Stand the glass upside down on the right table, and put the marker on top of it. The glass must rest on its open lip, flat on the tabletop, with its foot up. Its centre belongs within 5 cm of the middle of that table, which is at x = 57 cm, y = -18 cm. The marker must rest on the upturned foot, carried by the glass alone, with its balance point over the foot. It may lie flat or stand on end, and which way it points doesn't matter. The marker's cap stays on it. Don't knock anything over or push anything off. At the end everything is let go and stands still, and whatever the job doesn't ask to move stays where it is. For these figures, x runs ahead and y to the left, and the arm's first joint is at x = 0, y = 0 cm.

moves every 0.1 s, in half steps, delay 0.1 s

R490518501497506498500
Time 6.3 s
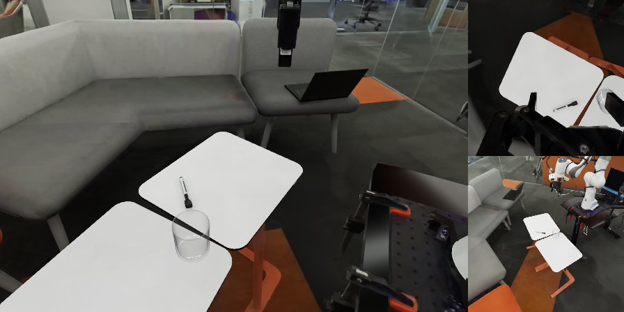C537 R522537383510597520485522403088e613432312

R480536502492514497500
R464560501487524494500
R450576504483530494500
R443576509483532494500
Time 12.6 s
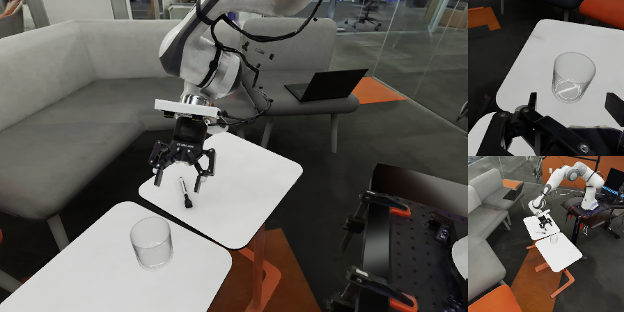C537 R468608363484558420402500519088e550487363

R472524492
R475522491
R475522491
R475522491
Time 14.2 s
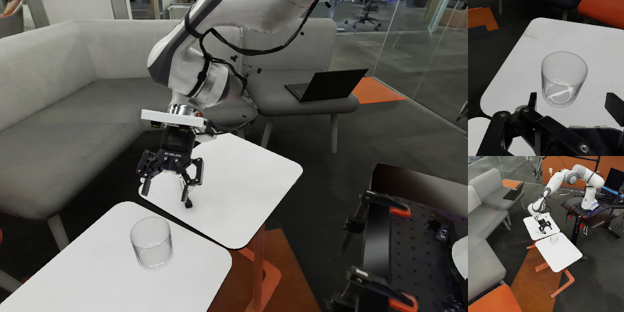C537 R462612360484557420402500519088e546494362

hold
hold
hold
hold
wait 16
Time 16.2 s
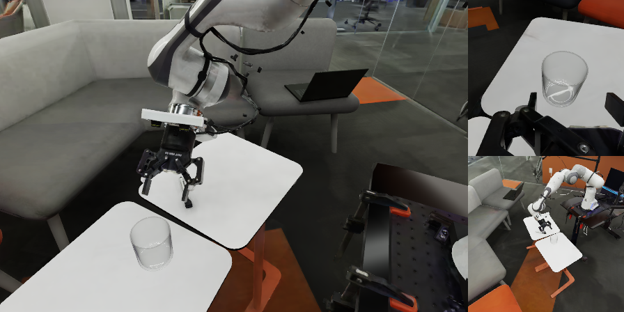C537 R462612360485557420402500519088e546494362

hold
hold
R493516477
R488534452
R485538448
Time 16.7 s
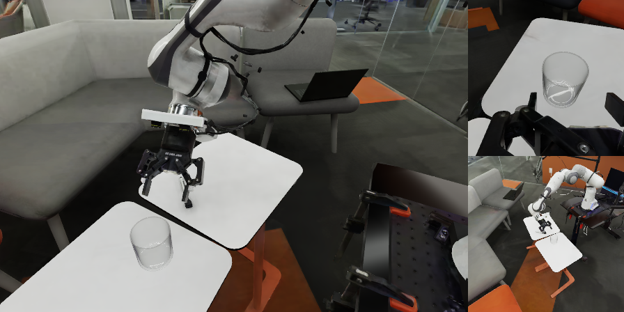C537 R462612359485557419402501519088e546494361

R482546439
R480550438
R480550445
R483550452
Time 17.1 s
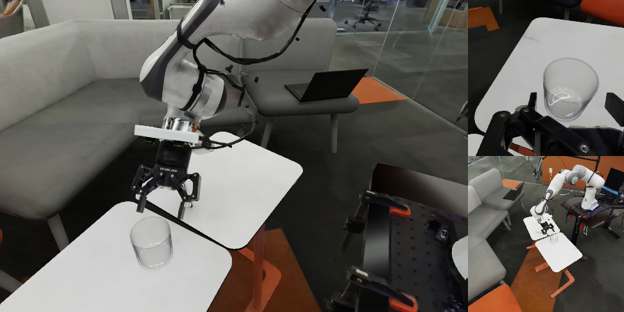C537 R461617350486558420402502519088e544494359

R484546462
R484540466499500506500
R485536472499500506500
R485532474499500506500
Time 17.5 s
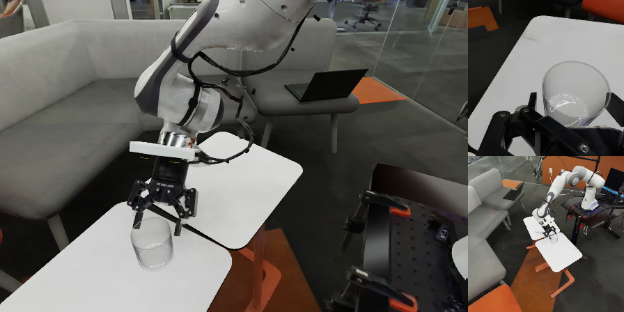C537 R460622343486558420402503519088e542496357

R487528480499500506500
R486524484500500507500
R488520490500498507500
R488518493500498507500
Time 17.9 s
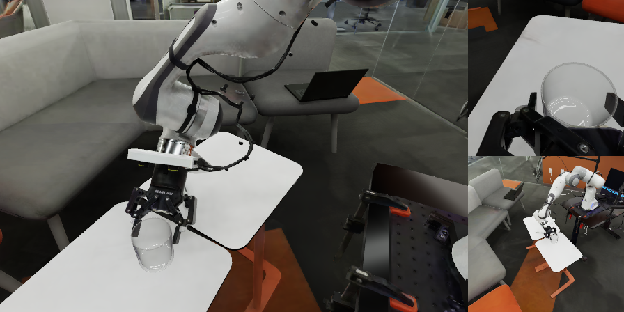C537 R460624341486558420402503520088e541497356

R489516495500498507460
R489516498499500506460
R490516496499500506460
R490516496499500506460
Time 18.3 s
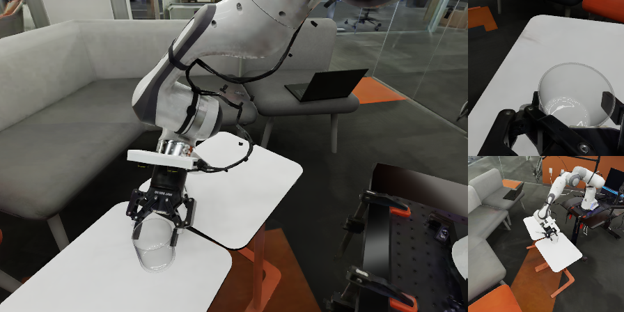C537 R459624340486558420402503520081e541497356

R490516496499500506460
R493516500500500504460
R495516504
R496516507
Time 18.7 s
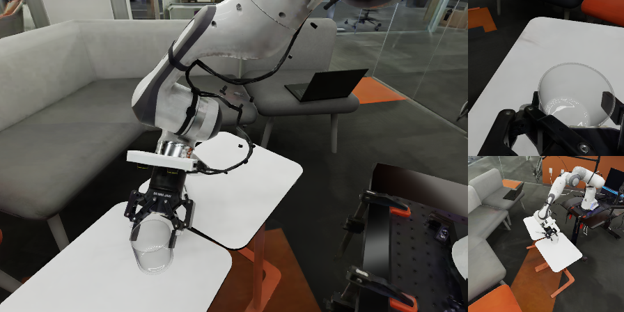C537 R459624339485557419402501519081e541497356

R496516507
R496516507
R497500512507500500490
R500484519512502496490
R507472530527506491490
R515458540539510482490
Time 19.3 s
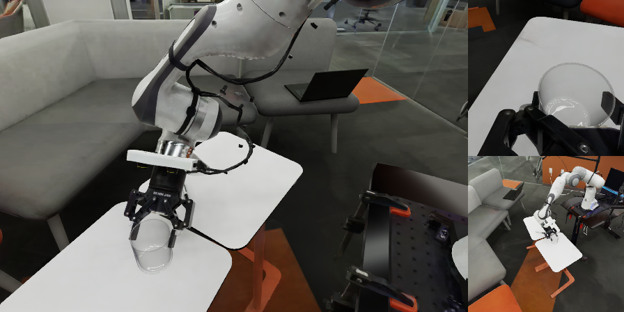C537 R458624341483559421402500521081e541495355

R533450549548512476490
R548440556552512469490
R561438564551512468490
R568438573551514468490
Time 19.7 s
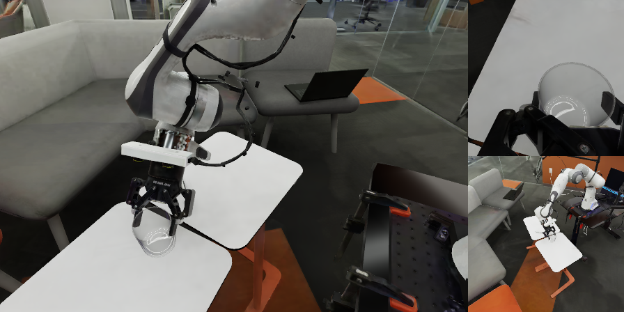C537 R459622348484575436403502526081e541487350

R559446553537510476490
R561454557533512478490
R563460565533512478490
R558466562530512479490
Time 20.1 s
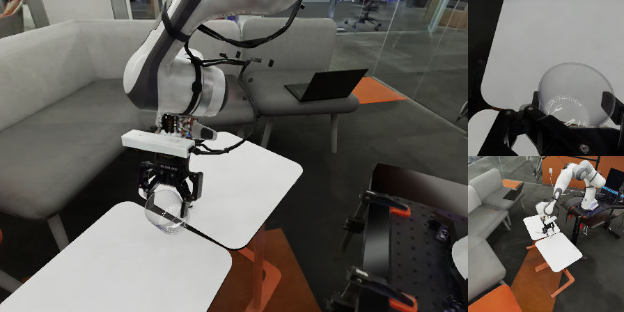C537 R466619359491589455405506532081e542477343

R557464567532512480490
R558464569534514479490
R554464565533512481490
R557466567533514481490
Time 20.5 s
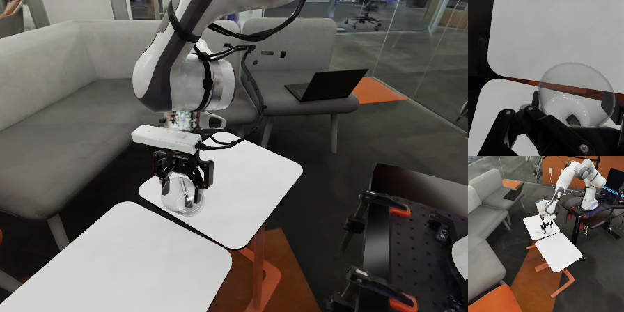C537 R472618370496595468407508536081e543474340

R557468571533514481490
R555470567532514482490
R555474570532514482490
R556478573535514482490
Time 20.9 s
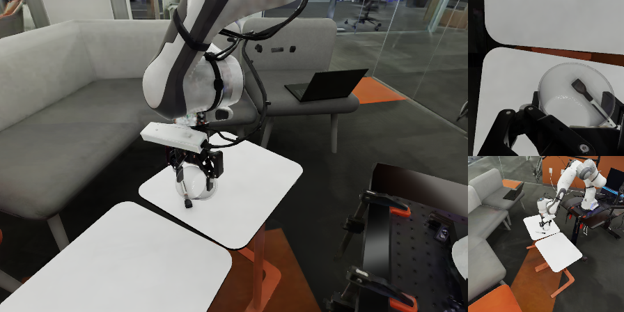C537 R479618381502599484410509542081e542472336

R550478567532514482490
R548486570535514482490
R549494576538514481490
R541498563534512484490
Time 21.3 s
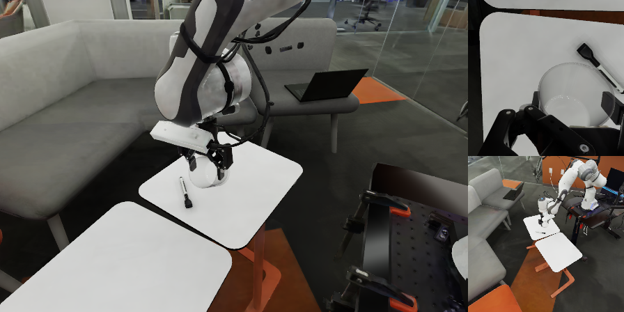C537 R487618393511599501413509548081e540473331

R541506566538514481490
R541510573543516480490
R540516575549516479490
R534520571552516478490
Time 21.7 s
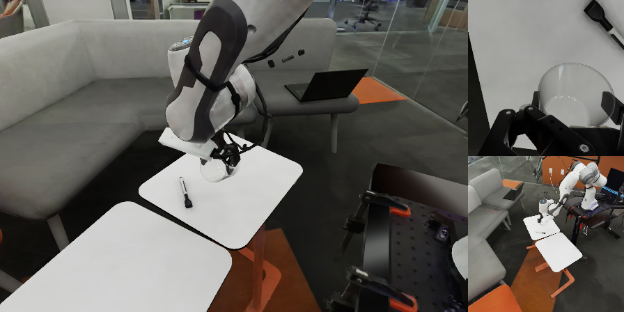C537 R492620401519597516416508554081e537477326

R519514552540512485490
R505518541537510486490
R498518537536510487490
R497516536535510486490
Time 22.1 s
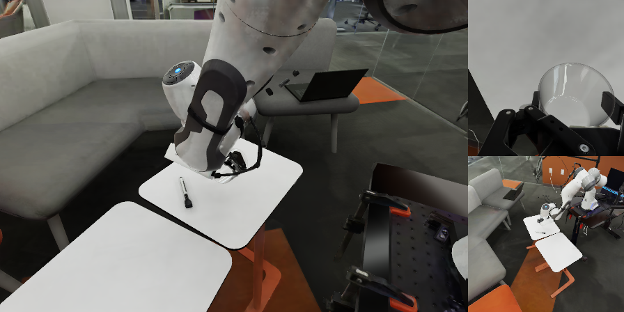C537 R497625406528591531419505559081e532487317

R495510530529510488490
R494508525520508491490
R494502520513506494490
R494498517509506496490
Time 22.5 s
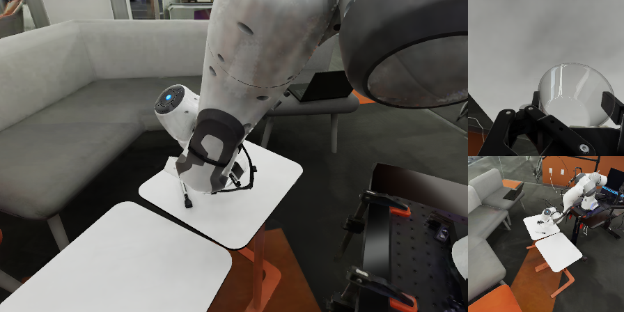C537 R497630409532585541420501560081e529496312

R496496514507506497490
R498500511505506496490
R497504508504506498490
R497508508504506498490
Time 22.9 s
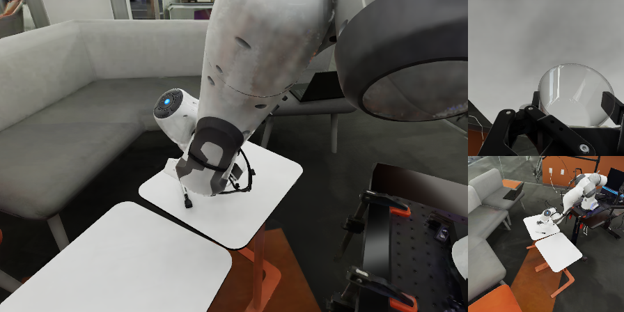C537 R497631410532585542420500560081e528498312

R499508506504506498490
R499508506504506498490
R500508507504508498490
R500508507504508498490
R500508504504506498490
R500508504502506497490
R500508504502506497490
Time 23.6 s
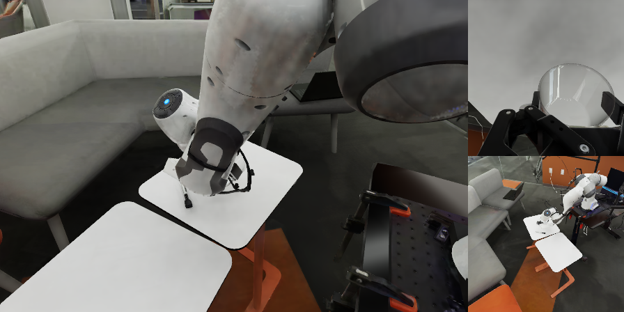C537 R497631410532585543420500561081e528498312

R500508504502506497490
R501498503501504498514
R500486500500500500508
R502480501491500506508
R502476501483500513500
